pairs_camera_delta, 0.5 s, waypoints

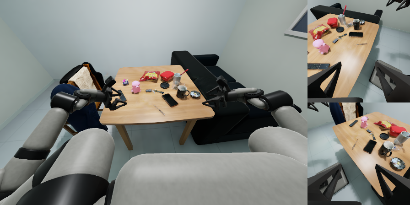R 300 -22 553, -70 9 71, 52 -61 60, 89. L -180 -21 549, 71 8 70, 53 61 -59, 89. Base. Camera 615, -1 -70 -71

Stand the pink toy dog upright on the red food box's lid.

R: position x=+0 y=+0 z=+0 rotation rx=+0.1 ry=+0.0 rz=+0.0 | L: position x=+0 y=+0 z=+0 rotation rx=+0.0 ry=-0.1 rz=+0.0 grip=-1 | base forward=+25 left=+2 turn_left=+0.0
